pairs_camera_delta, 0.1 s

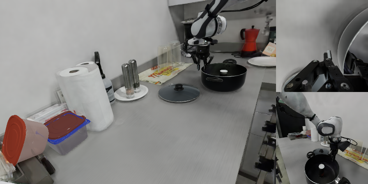R 417 -151 1043, 12 88 46, 78 20 -59, 34. Camera 469, -13 -89 -44

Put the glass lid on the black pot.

position x=-11 y=-39 z=-34 rotation rx=-1.1 ry=+2.5 rz=+0.9 grip=+41
